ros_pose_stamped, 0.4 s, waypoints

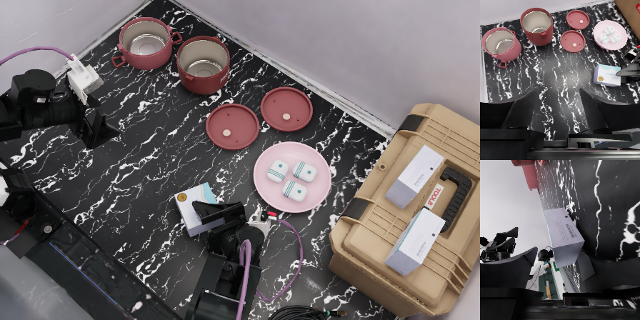R 253 -57 47, 41 84 -35, -17 -31 -94, 85. L 253 224 209, 83 -26 -49, -28 -96 4, 92. Camera -17 -356 1131, 37 27 -89, 63 -77 3
right_pose: {position: {x: 0.2529, y: -0.0571, z: 0.0474}, orientation: {x: -0.800, y: 0.190, z: -0.123, w: 0.556}}
right_gripper: {position: 0.0853}
left_pose: {position: {x: 0.2532, y: 0.2236, z: 0.2088}, orientation: {x: 0.854, y: -0.113, z: 0.500, w: 0.087}}
left_gripper: {position: 0.0922}

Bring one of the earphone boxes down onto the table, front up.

right_pose: {position: {x: 0.2398, y: -0.0869, z: 0.0466}, orientation: {x: -0.802, y: 0.195, z: -0.126, w: 0.551}}
right_gripper: {position: 0.0860}
left_pose: {position: {x: 0.2558, y: 0.1724, z: 0.1898}, orientation: {x: 0.828, y: -0.294, z: 0.469, w: 0.091}}
